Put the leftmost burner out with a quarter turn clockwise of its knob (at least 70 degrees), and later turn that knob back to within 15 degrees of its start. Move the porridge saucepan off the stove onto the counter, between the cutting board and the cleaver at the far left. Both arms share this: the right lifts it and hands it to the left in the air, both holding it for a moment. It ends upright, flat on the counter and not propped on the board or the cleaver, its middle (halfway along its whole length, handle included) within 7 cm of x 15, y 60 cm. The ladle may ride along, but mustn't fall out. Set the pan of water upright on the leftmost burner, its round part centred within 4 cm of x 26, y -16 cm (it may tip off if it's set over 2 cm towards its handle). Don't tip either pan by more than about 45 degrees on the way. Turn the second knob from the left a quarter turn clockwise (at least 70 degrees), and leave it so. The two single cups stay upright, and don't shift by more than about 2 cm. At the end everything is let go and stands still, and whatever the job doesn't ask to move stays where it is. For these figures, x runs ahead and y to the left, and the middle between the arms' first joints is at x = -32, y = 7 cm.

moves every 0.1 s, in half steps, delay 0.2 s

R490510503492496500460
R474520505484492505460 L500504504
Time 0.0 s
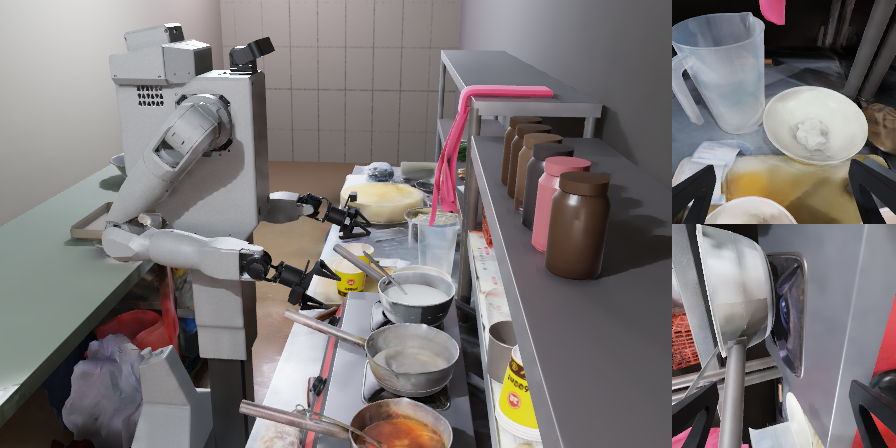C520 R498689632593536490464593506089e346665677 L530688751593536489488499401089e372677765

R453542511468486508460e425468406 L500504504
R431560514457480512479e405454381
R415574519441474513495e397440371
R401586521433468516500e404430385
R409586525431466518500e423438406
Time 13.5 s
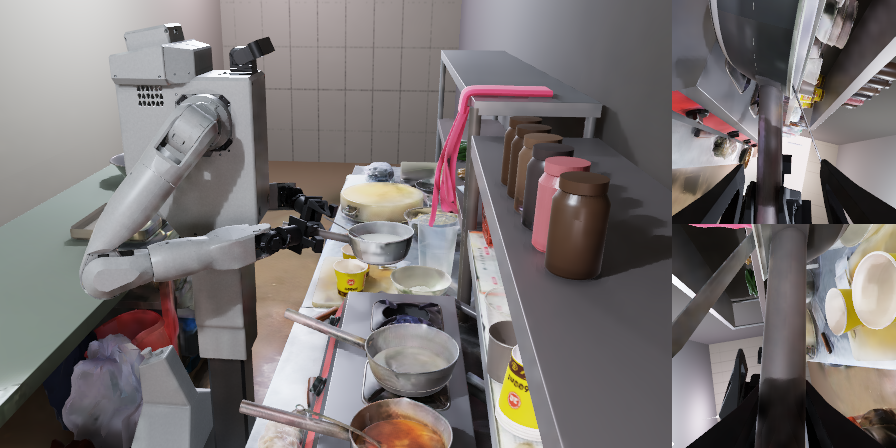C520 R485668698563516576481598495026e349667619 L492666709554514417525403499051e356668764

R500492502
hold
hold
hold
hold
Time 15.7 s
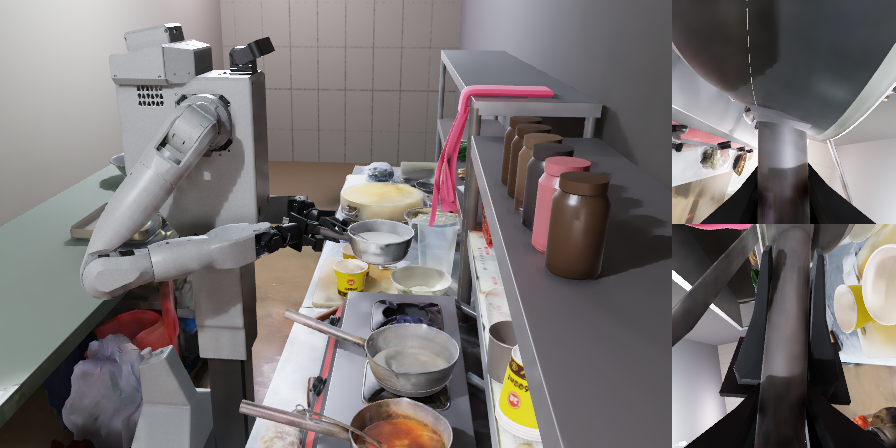C520 R485666699563514576480598499027e349667619 L502671688553513416526403501025e371677765

hold
R500522498 L500484500
R500542498 L500466500
R500538498 L500468500
R502534496494502502472 L502466496492500498490
R504530494490504503471 L502464494488498497490
R504532492490504505471 L502464494488498497490
R502532494490502505526 L502464494488500497490
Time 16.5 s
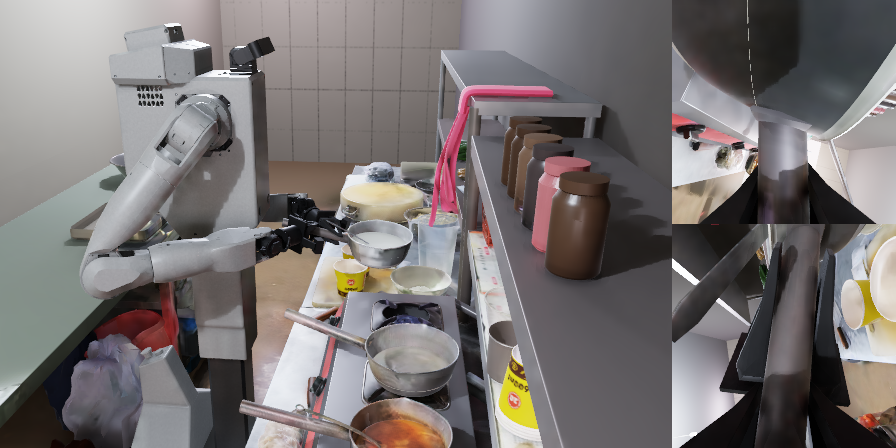C520 R485666700562508578483598504030e349667619 L502673689552520417528404494025e370677765

R502532494490502505526 L502464494488498499490
R502532494490502509522 L500468494490500497490
R496542496493502516500 L500458492491504486490
R496532498495502510500 L504448492489504485490
R494530500494500508500 L506458496491500488490
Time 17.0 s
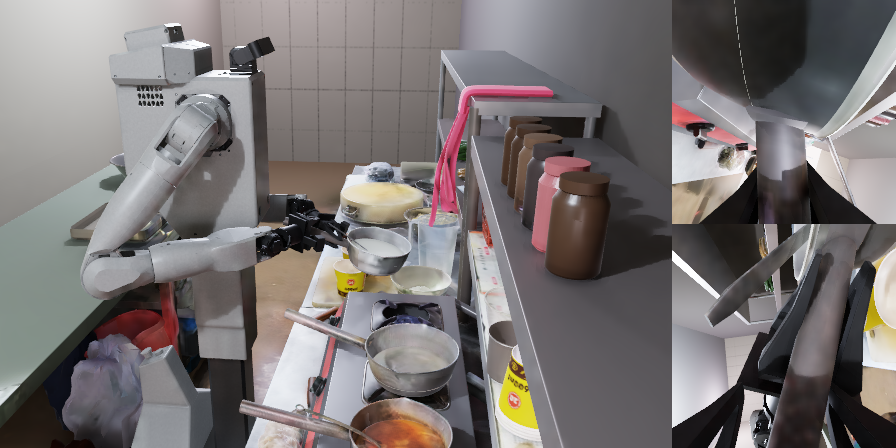C520 R486665699563507577487599503054e349667619 L501675689553523418533406495025e370676765

R494530502494498508500 L504468498494500492490
R492528492492498508500 L502472498494500494490
R489526483492500506500 L502476496494500496490
R480526463492500506500 L502480506494500496490
R475526445492502506500 L503488518496498496490
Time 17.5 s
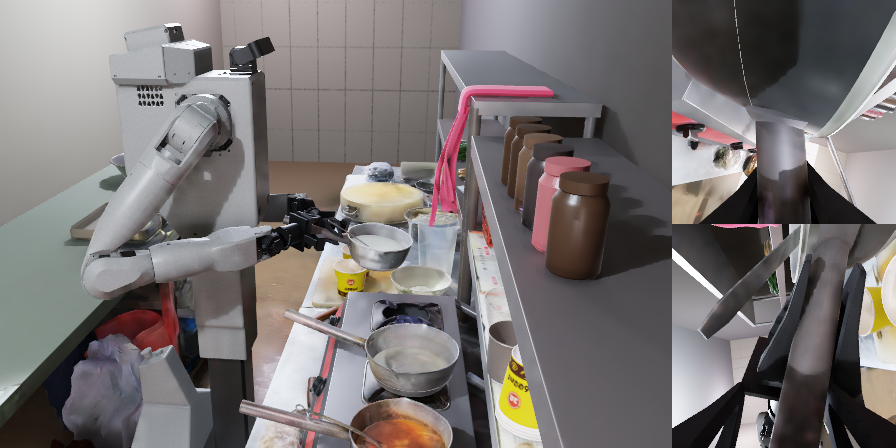C520 R486663698564505577487599504054e348666618 L502672689553520418530405497025e370676765

R476508421496506502500 L502506540502494496490
R477500407494510502500 L503528560506490498490
R486486391496518500500 L501548584512488499490e471478558
R492476386496522498500 L495562594514490501490e468472570
R499476378496526496500 L494560606514490501490
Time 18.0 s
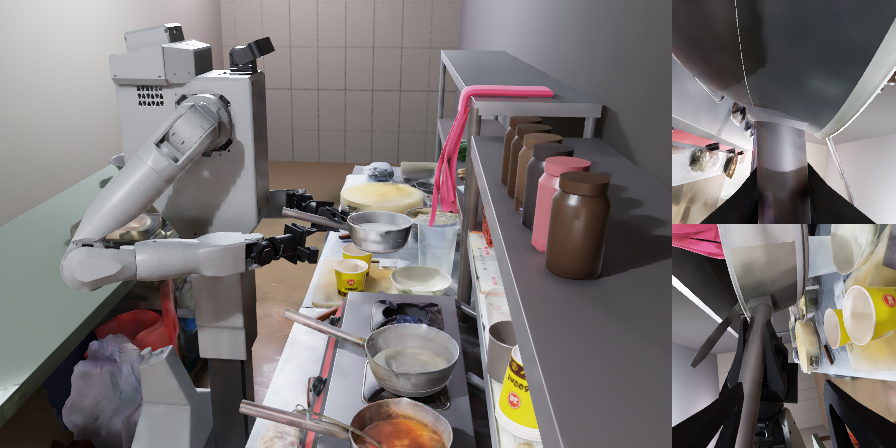C520 R483667676571513570484599497055e340656611 L503665697557508419521402505025e367674769

R503476378496526496500 L498554616512486499490
R505478376494526498500 L505548620508484500490
R507476373494528496500e469496554 L505550620508486502490e474464572
R507474373496528496500e478518575 L509554624510486505490e484464579
R509474365498530496500e489532585 L511558632515486509490
